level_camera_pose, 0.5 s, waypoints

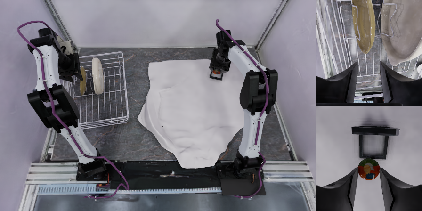R 307 807 666, 13 88 45, 97 -1 -26, 43. L -380 712 543, 6 94 34, 98 -11 13, 39. Camera 890, -1 87 49, 100 1 0
R577702416513588545597499474043 L405678386506594534598489513039

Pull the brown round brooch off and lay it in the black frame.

R576702416513589544597499475028 L406673388508590542599487508040
